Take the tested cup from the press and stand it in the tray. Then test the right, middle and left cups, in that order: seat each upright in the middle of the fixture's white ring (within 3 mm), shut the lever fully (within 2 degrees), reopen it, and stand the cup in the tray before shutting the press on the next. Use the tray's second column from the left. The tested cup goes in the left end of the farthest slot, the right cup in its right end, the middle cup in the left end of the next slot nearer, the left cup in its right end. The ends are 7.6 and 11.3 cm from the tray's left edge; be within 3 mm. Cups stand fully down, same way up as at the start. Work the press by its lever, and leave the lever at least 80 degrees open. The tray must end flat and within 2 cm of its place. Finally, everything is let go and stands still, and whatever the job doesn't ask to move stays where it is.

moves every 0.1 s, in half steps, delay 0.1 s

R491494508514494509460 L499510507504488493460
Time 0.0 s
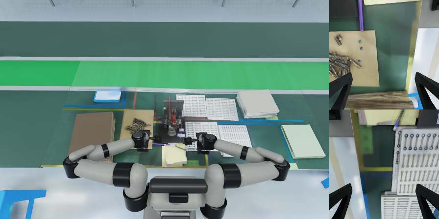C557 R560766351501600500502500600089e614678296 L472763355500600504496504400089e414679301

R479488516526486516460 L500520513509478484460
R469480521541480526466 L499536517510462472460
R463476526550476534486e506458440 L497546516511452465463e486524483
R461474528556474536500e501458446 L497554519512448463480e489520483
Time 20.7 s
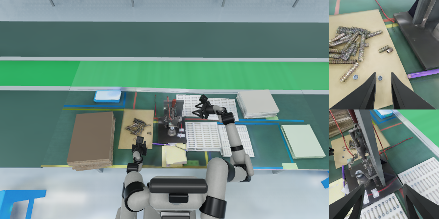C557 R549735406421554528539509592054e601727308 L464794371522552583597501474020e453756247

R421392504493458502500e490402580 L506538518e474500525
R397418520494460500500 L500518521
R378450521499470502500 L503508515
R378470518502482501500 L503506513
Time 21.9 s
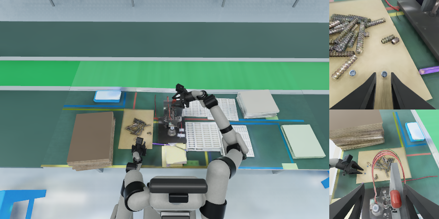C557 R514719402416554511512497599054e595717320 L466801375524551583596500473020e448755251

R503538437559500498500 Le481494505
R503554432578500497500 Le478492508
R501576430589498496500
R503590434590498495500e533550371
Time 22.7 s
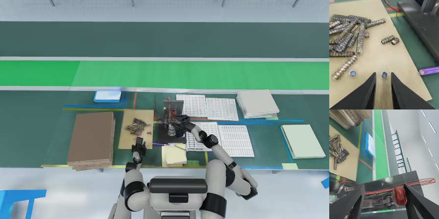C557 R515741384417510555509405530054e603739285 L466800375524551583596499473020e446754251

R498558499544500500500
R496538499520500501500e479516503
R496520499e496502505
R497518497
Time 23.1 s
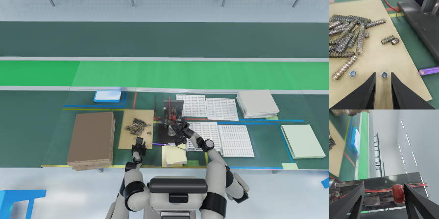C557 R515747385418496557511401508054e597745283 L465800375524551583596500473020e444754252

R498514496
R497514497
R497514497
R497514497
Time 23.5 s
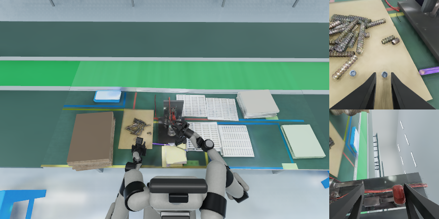C557 R515747385418496557511401508054e597744283 L465800375524551583596499473020e443753252

R497514497
R497514497
R498484499497498497487
R498454499498498496487
R499428502491498495492
R502412507488500498500
R502414520463498500500
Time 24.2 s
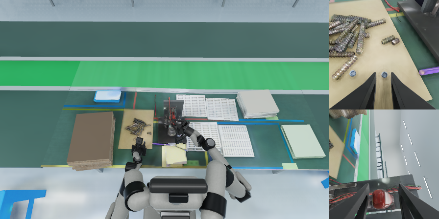C557 R514737385418501557509402516041e601740286 L465800375524551583596499473020e443753252

R501418530441500502500e544432550
R503418547432500500500e539420572
R502422557432498500500
R503438565429498501500
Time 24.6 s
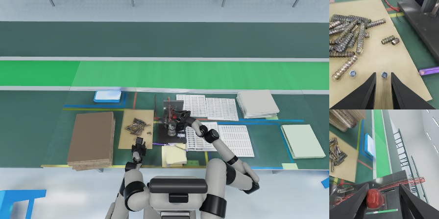C557 R515725392417527549510421561041e605729296 L465800375524551583596499473020e443753252

R502446575428500502500
R501458579429502501500
R500466581431500502500e454430602
R500476565448500503500
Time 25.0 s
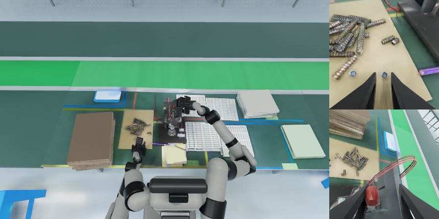C557 R516721406417548528510464593042e601719313 L465800375524551583596499473020e443753252

R502480551463502503500
R522480521483500501500
R546478502
R563478472502510504500
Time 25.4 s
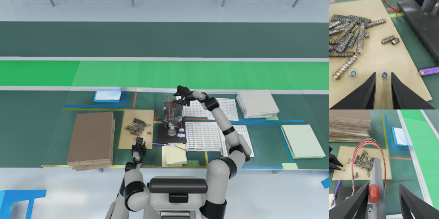C557 R519718412417551520511480597042e599713319 L465800375524551583596499473020e443753252

R561488446500520506500
R535526412495540509500
R518554395493554512500
R492596404493556515500
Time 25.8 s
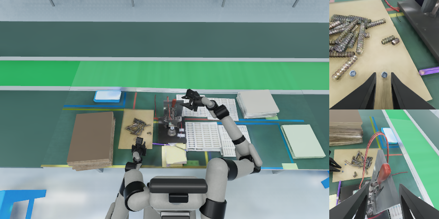C557 R528716399422545543538479590042e607717306 L465800375524551583596499473020e443753252

R483628431493558515500e523532417
R477640449491558516500e529482446
R482626456494558513500
R487618468497558513500
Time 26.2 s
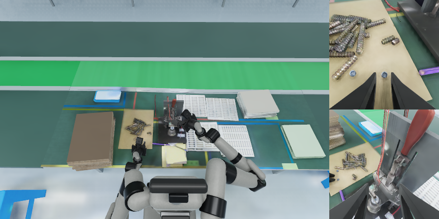C557 R525744387441542569572489568042e607729291 L465800375524551583596499473020e443753252

R480614478500556516500
R477616481497554519500
R485614487497554519500e322650379
R483590501497538516500
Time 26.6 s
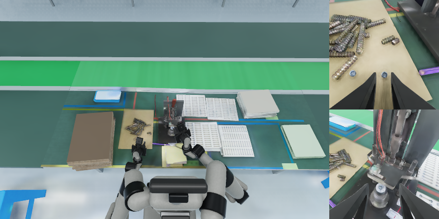C557 R522765385468536588593495536042e591748279 L465800375524551583596499473020e443753252

R480568517495518512500
R489522532503506505500e443522499
R493504533e446520496
R495504519
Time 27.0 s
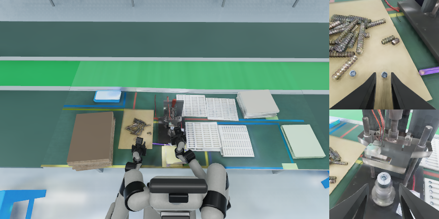C557 R519775388474536590596499529042e574758272 L465800375524551583596499473020e443753252

R497510510
R502504507e475508492
R500500506e478506492
hold
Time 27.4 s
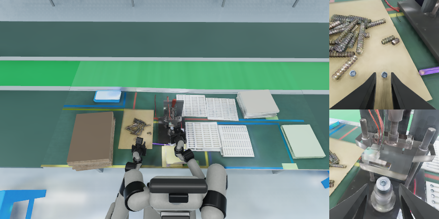C557 R519777390474536589596499528042e570760271 L465800375524551583596499473020e443753252

hold
R499496502
R499496502
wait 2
R499500502500500500474 L505510509
R499504504500500500474 L507520519
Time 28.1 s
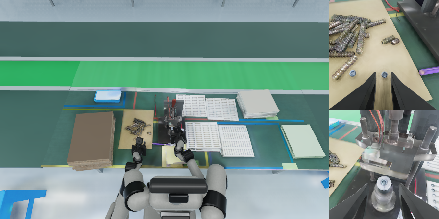C557 R519777390473536589596500529031e568761271 L466801375524551583596499473020e443754253

R498508509500500500485e467508493 L505522519
R497510513e458510491 L501516517
R496516515 L502512510
R493518518 L499512504
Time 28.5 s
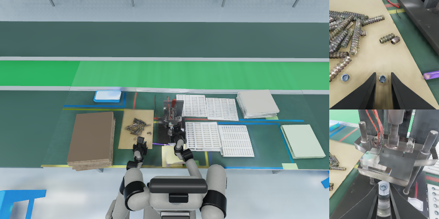C557 R518777392473536589596501529014e563762270 L467805378524550583596499472020e444755256

R497514519 L497510500e492496506
R497504519e466504503 L498510496e491496505
R498504514e463506495 L498510496
R498514506 L498510496
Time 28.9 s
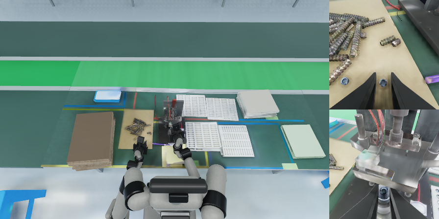C557 R517779395473536589596500529014e560762272 L467805379524550583596500473020e443755257

R498520499 L498510496
R503516500 L498510496
R502508501 L498510496
R500508500e487502494 L498510496
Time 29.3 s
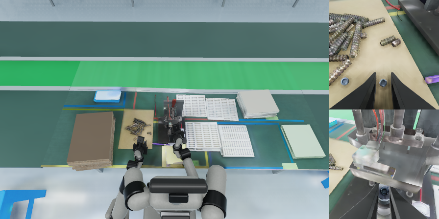C557 R517781395473536589596500529014e557762271 L467805379524550583596500473020e443755257

R500508500e487502494 L498510496
R500508497 L498510496
R500508497 L500510494
R500508497 L500510494
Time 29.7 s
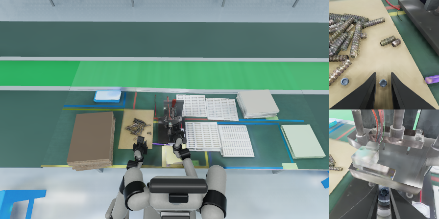C557 R517781395473535590596500529015e556763270 L467805379524550583596500473020e443755257

R500508497 L500510494
R501506498 L498508496
R501506498 L498508496
R501506498 L498508496
R501504498498500499492 L498506496497500500486
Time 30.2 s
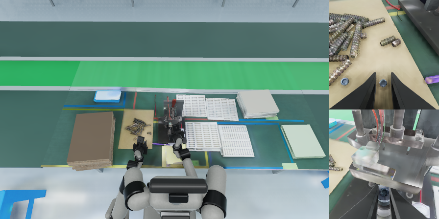C557 R517781395473535590596500529015e556763270 L467805379524550583596500473020e443755257

R501502498498500499492 L498504496499500502486
L500502497499500502492
L501502496
R502490491498496499500 L502478491
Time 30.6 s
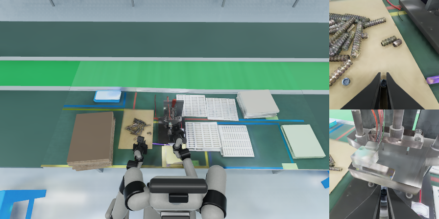C557 R517781396473535590596500528008e556763270 L467805379523550584596500473008e443754257

R503478484498494499500 L503454484
R518468463500490500500e527496465 L533436491504502498500
R531458448502486501500e544492451 L565436500507504498500
R577480458498486499500 L600436505508506496500e506506518
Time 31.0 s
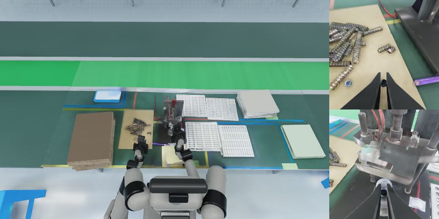C557 R523777388467537587594500535008e562762265 L476795376526549583596499471008e443754257

R607504472494484498500 L603428514511506499500e515512528
R624516502492484494500 L607418522514506499500
R608512520493482496500 L604420522513506497500
R601516548494484498500 L605422521514506496500
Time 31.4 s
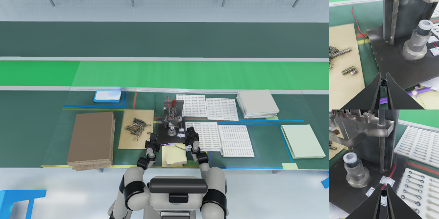C557 R544782387461544581590500544008e573759263 L497784378531544584594498466008e447756261

R600518568495484496500e567480569 L599422523515504497500e561524533
R595512577497484497500e568474581 L575452532511502499500e568524528
R599506581500484494500 L553482539507500498500
R580508572501486496500 L527504536
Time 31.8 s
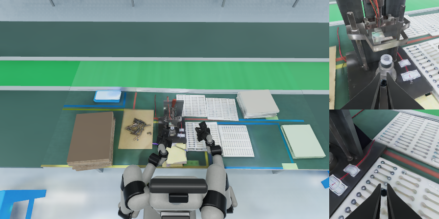C557 R565790400455550574586501552008e583756274 L513775383534538586593499464008e456760267

R557512563500488497500 L515504528
R525516555503492500500 L505498522e537508500
R501522548506496500500 L504498517e539508494
R485516534506496500500 L501498508
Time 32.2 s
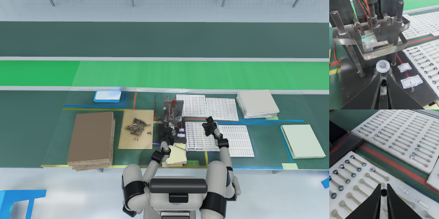C557 R574797409452552571583500556008e586752286 L516777387534537587593500463008e461761270

R481510526 L497498503
R488500521 L496496502
R488492521 L496496502e518502491
R490484518 L497494503e518502491
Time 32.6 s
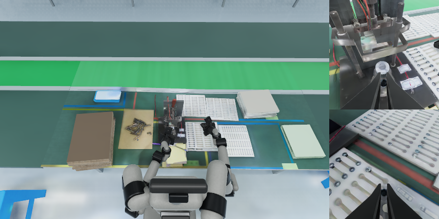C557 R573801411452552571583501556008e585752290 L516778387534537586593500463008e463762269

R491484514 L497496503
R491484511 L497492503
R491484511 L497496503
R492486509
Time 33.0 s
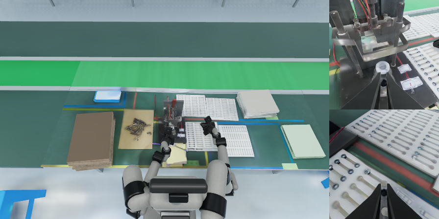C557 R573801412452552571583501556008e585752290 L515777387534536587593500464008e465762268

R494488508
R496492505
R496496502
hold
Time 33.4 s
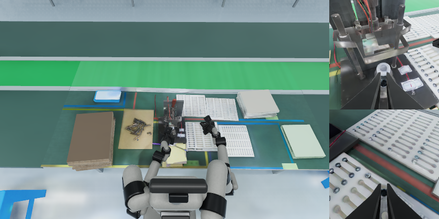C557 R572800412451551571583500556008e585752291 L515777388534536587593500464008e465762269

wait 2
R498504506 L505504512
R495510512 L512506526
R495514512 L516510534
R498514509 L516506537
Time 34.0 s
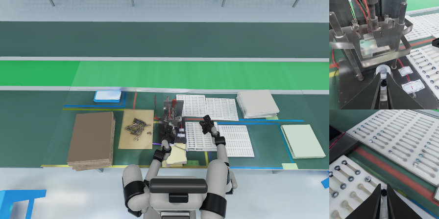C557 R571800414451550571582499557008e584751293 L517779391534537586593500464008e467762271

R498510506 L511508525
R500508506 L506508515e522502505
R503506503 L502508507e521502497
R504506498 L505510504
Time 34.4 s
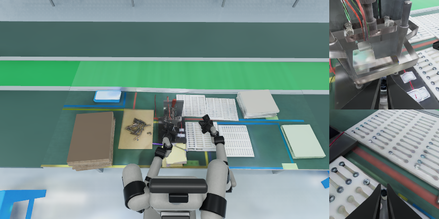C557 R570801415451550571582499557008e583751294 L518780395534537587593500464008e470762274

R503506497 L504512501
R503506497 L500508503
R503504500 L500508500
R503504500 L501506498
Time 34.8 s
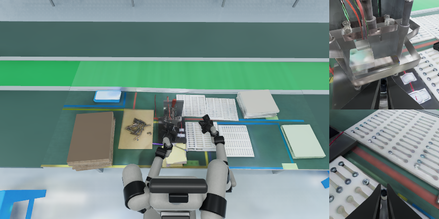C557 R570801415451550571582499557008e583751294 L518781395534536587593500464008e471763274

R503504500 L500508497
L500508497
L501506498
L501506498
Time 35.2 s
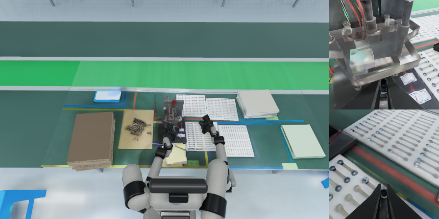C557 R571802415451551571582500557008e583751294 L518781395534536587593500464008e471763274

L500506497
L498504499
hold
hold
R500498500500500500514 L500502500497500500514
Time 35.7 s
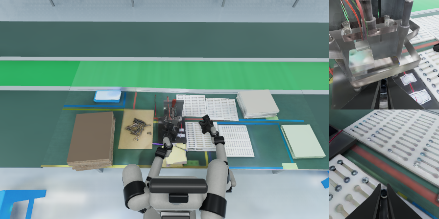C557 R571802415451551571582500557008e583751294 L519781396534536587593500464008e471763274

R500498500500500500514 L500502500497500500514
R500498500500500500510 L498502499499500502511
L494502500
L496502502
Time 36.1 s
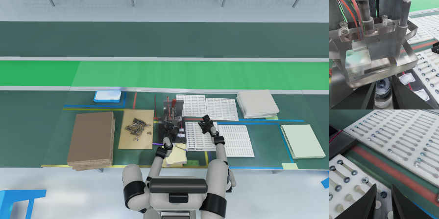C557 R571802415451551571582500557020e583751294 L519781395535536587593499463020e471763274

L494502500
L494502500
L497502500
hold
L494492495
L492480488
L486476473
L486474464
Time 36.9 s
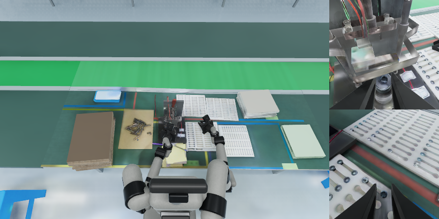C557 R571802415451551571582500557020e583751294 L516779392534537586593500464021e470762271

L489480470
L495484478
L501484490
L503484497
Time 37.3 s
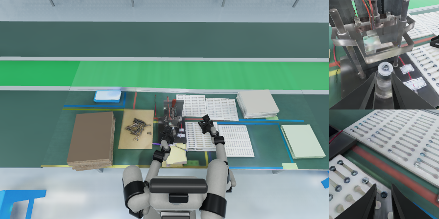C557 R571802415451551571582500557020e583751294 L515778389534538586593500463021e468762268

L504488498
L503488500
L504490501
L502494501
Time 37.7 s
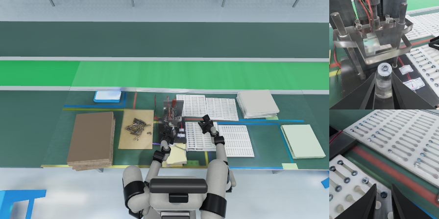C557 R571802415451551571582500557020e583751294 L515777388534537586593500464021e468762268

L502494501
L500496500
L502496501
hold
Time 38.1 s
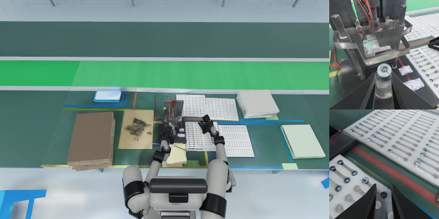C557 R571802415451551571582500557020e583751294 L515777388534537587593500463021e467762267

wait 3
R502472494500500500534 L477492484500500500495
R502444488500498500534 L455482467500500500495
R490406487499486502522 L417504465
R479394482494474500505 L401536469
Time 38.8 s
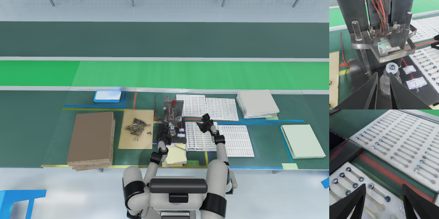C557 R569792414449551570581501559053e587750292 L506773385533536588594500465016e464761262

R460380482494466500500 L384550470
R460372485494464500500 L389544470
R462368486496464502500 L394538474497494497500e462482458
R463368485496464502500 L403536476495484496500e473484467
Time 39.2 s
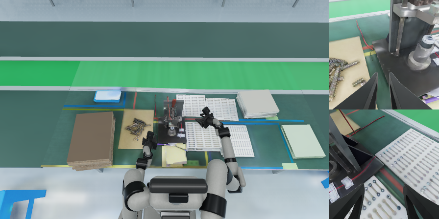C557 R561768410434553553565505576054e595743295 L481782380531537588594500467016e459759252

R460370485494464500500 L420530480491464498500
R460368485496464499500 L426530485486446501500
R460366485497464500500 L439526485486440498500
R456368481496464502500 L432518490487438500500
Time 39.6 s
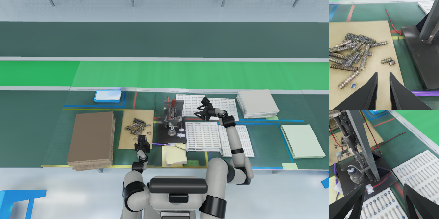C557 R553743407423554535545508589054e602730304 L466788377502544590600499498016e463759250

R442380488494464500500e514412561 L440520494488442498500
R432386497494462500500e499408570 L450524497488446498500
R414416512493464502500 L464536509493468499500e575508535
R397438526495466503500 L478540520498490499500e548506530
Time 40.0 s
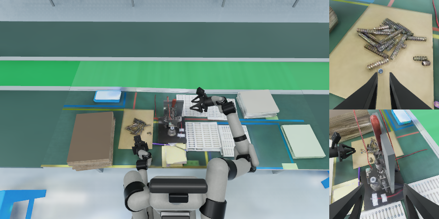C557 R541722406417555513523512597054e601716315 L456793376472551581595501532016e476761253

R382470519497476503500 L486540520
R390484512499488502500 L490528518
R417496509e464486530 L496514515
R435502508e471490522 L497508510
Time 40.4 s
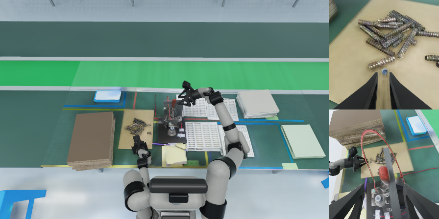C557 R519719409416555502512514598054e593711326 L454800378472552581594500533016e480762257

R469498506 L498502506
R491498505 L500500506
R501504480514500499500 L500498506
R500506456527500499500 L500498506
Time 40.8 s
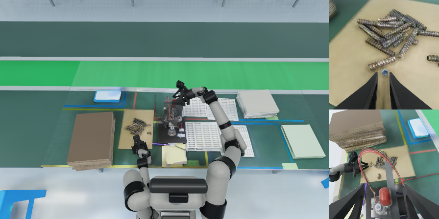C557 R515718408416554504512511599054e592712325 L454801378472552581594500533016e480762258

R502516439535498498500 L499498504
R509526445537502500500
R506542440558500499500
R504558436578500497500
